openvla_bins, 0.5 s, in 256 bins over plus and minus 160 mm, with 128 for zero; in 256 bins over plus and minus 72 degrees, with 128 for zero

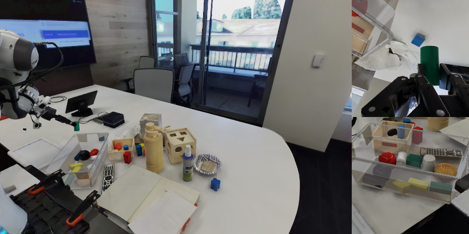R -620 45 1081, 68 47 57, -63 -3 77, 28. Camera 653, -1 -90 -44

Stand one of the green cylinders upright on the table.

123 184 145 152 122 129 0
